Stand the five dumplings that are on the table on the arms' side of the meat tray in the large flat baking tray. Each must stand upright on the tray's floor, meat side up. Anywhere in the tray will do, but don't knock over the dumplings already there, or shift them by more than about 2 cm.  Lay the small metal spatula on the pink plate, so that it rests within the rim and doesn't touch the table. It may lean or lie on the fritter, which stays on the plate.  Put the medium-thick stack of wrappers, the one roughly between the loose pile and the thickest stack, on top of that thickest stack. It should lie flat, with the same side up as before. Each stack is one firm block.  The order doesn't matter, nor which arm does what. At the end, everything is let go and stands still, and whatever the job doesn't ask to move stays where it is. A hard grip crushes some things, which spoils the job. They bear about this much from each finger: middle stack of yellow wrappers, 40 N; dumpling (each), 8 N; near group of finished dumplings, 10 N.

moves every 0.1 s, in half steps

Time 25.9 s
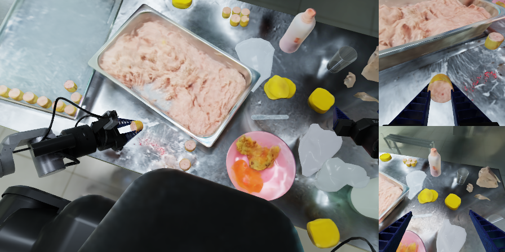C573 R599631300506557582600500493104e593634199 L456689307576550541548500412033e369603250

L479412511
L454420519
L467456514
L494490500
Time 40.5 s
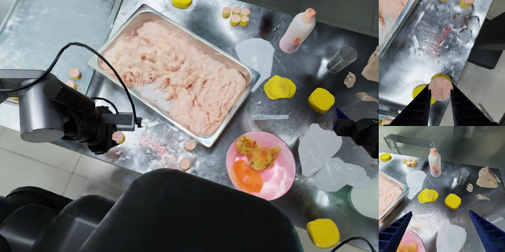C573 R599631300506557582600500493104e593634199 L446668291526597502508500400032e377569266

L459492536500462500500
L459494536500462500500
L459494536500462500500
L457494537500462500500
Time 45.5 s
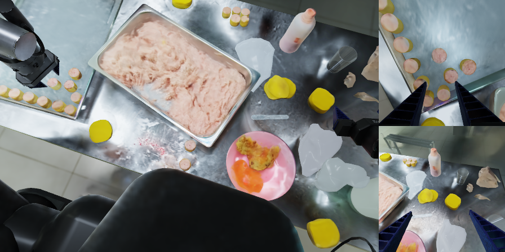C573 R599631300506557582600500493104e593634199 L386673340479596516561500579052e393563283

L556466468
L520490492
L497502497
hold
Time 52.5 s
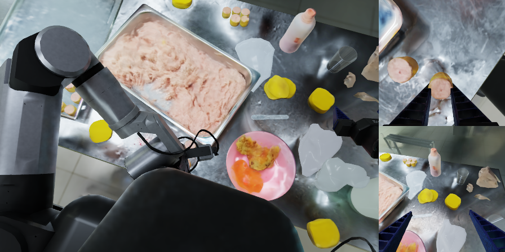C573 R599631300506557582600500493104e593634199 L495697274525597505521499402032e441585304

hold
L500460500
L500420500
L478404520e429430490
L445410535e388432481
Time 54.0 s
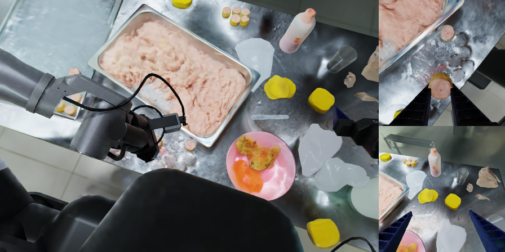C573 R599631300506557582600500493104e593634199 L473671288525597508532500405032e405565292

L438496534500470500500
L440496533498472501500
L440494533498472501500
L440492537500470500500
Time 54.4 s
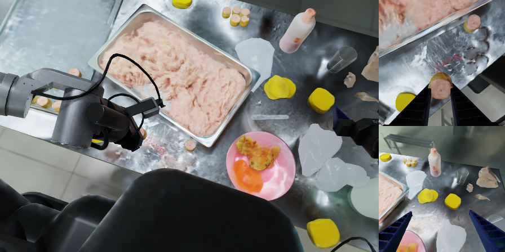C573 R599631300506557582600500493104e593634199 L460670294523597512550499414032e392566283

L440490537500470500500
L440490537500468500500
L442490539503468501500
L442488537503470501500
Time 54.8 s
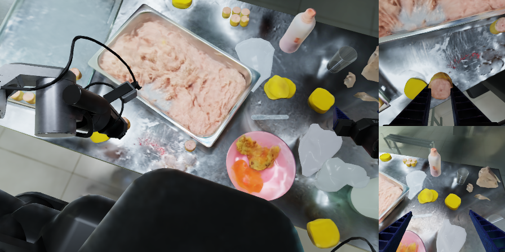C573 R599631300506557582600500493104e593634199 L448668302519597517568500427032e383567274

L442488537500470500500
L440488537500470500500
L440488537500470500500
L440490537500470500500
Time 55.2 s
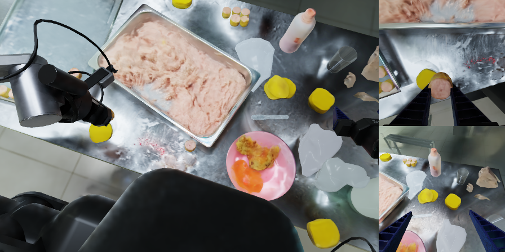C573 R599631300506557582600500493104e593634199 L436666309515597521582500443032e377569266

L440488539500470500500
L440488537500470500500
L440488539502470499500
L440490537502470499500
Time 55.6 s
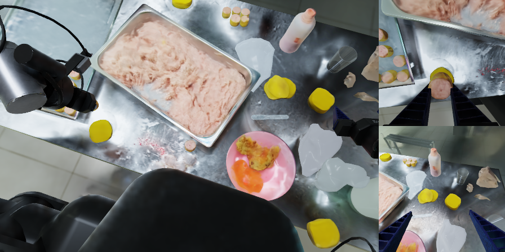C573 R599631300506557582600500493104e593634199 L424663316510597524592499462032e374570261

L439490536500470500500
L439490536500470500500
L438492538500468500500
L437494536500468500500
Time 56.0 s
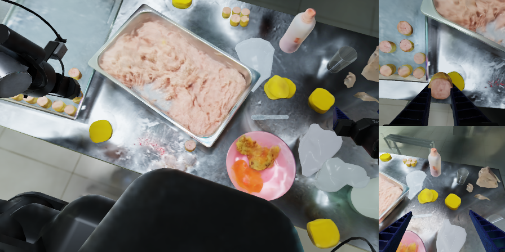C573 R599631300506557582600500493104e593634199 L411662324505597525598499483032e373571259

L436494535500470500500
L436496535500470500500
L436498535500468500500
L438500534500470500500
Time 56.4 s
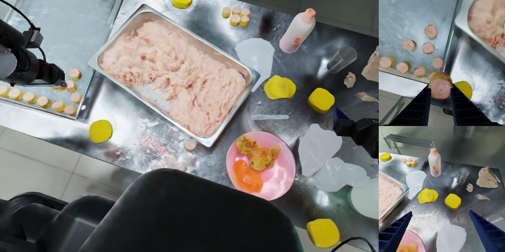C573 R599631300506557582600500493104e593634199 L399661331500597526600499504032e373570260

L438502534500470500500
L437506536500470500500
L437506536499470503500
L436510535499470503500
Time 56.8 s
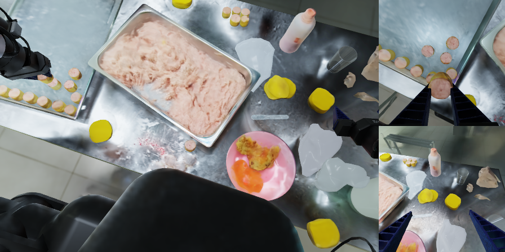C573 R599631300506557582600500493104e593634199 L387662338494597525597500525032e376570265

L438514534500470500500
L437520532500468500500
L437522532501468502500
L441530530501470502500
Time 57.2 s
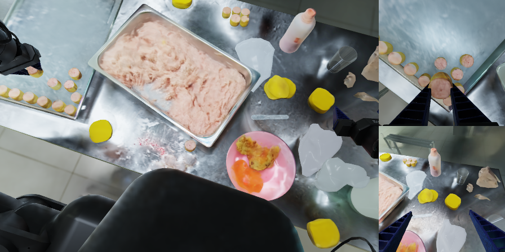C573 R599631300506557582600500493104e593634199 L375666345489597523589499546032e380570272

L442536528500470500500
L447544524498470501500
L448548521499470503500e540524555
L456554518499470503500e540534551
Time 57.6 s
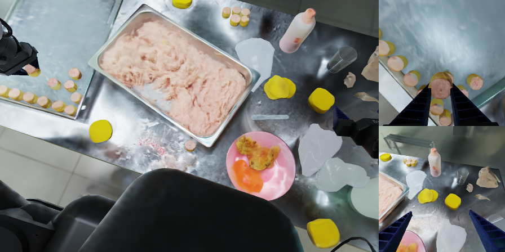C573 R599631300506557582600500493104e593634199 L367676350485597520577498564032e388575283

L457558515500470504500
L470564510502472504500
L477564507501472502500
L484558504500484500500
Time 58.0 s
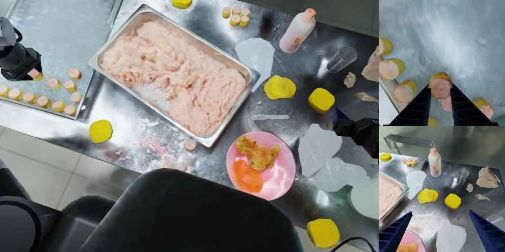C573 R599631300506557582600500493104e593634199 L362689353481597517563499578032e394586290

L488550503
L492534501
L496524500
L496512502501498502521
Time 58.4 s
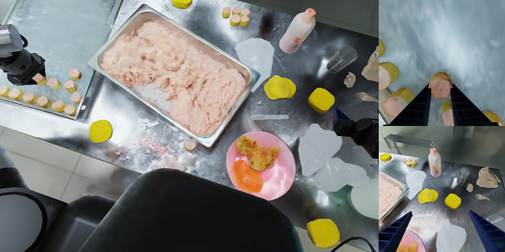C573 R599631300506557582600500493104e593634199 L361696353480597516562499578036e395593292

L498504501500498500521
L498500501500500500512
hold
hold
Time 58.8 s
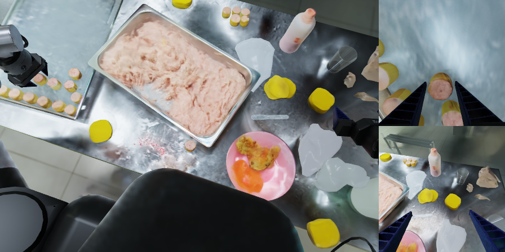C573 R599631300506557582600500493104e593634199 L361696353480597516562499579052e395592292

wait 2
L500460500
L500420500
L532406489
L567414473
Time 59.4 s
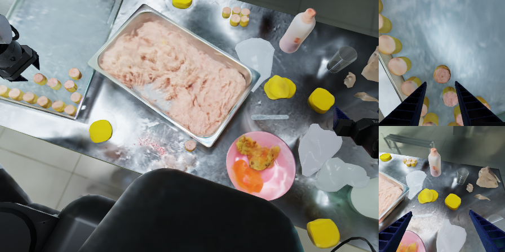C573 R599631300506557582600500493104e593634199 L363681351478596516561500579052e392579288

L596428465
L603436460
L566466475
L526490494
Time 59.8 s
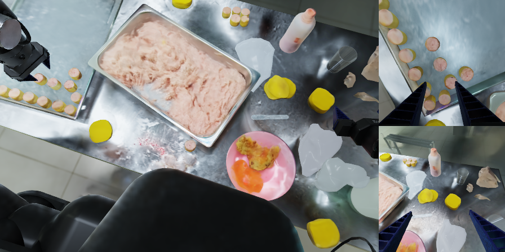C573 R599631300506557582600500493104e593634199 L378671345480597517562499579052e388567280

L498500496
hold
hold
L524500486500510500500
L550500473500520500500
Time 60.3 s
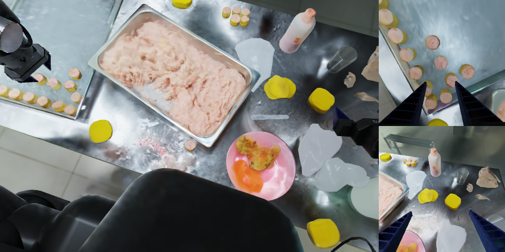C573 R599631300506557582600500493104e593634199 L381671343480596518565500576052e387567278

L567502468499524498500
L568502470499524498500
L565502469499524498500
L565502469499524498500
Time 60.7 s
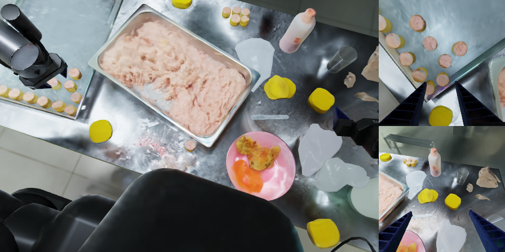C573 R599631300506557582600500493104e593634199 L394671337484596521578499563052e384566275

L565502469498524501500
L565502469500524500500
L565502469499526498500
L564502467499524498500
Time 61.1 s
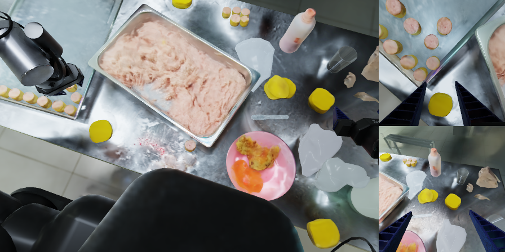C573 R599631300506557582600500493104e593634199 L407672331488597523587500549052e383565274

L563502470500524500500
L565502469500526500500
L566502471500526500500
L566502471500524500500
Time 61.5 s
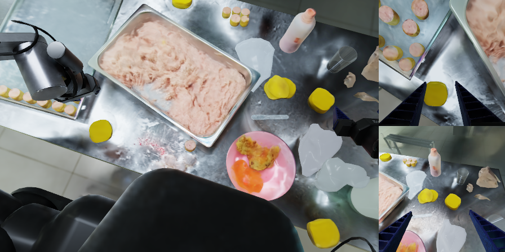C573 R599631300506557582600500493104e593634199 L419672325491597525594500533052e385564276

L564502472500524500500
L563504470499526498500
L563506468499526498500
L563506468500524500500
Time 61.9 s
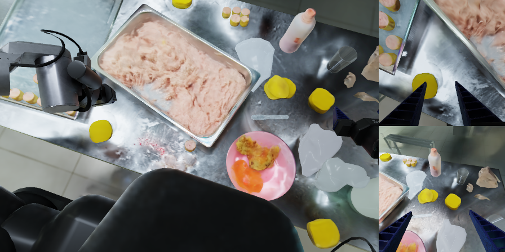C573 R599631300506557582600500493104e593634199 L432673319496596526599499516052e391562280

L564506467498524501500
L564506467498524501500
L563506468500524500500
L562506466500526500500
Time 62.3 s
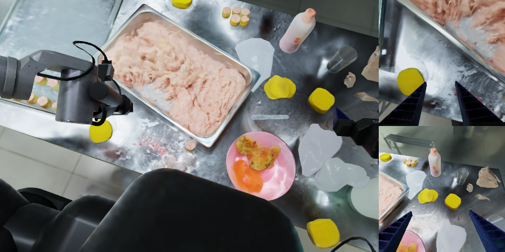C573 R599631300506557582600500493104e593634199 L445674313500596526600500499052e400559286

L562506466500526500500
L563506468497524499500
L563508468497524499500
L561508469500524500500
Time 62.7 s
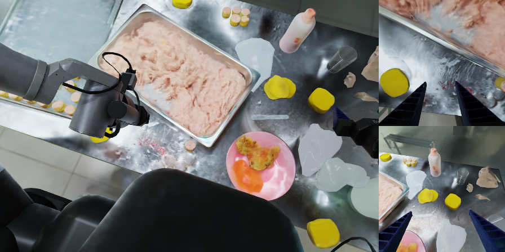C573 R599631300506557582600500493104e593634199 L458675307505597526598500481052e410558291

L562508466500526500500
L562508466500526500500
L563508468500524500500
L562510466498524501500
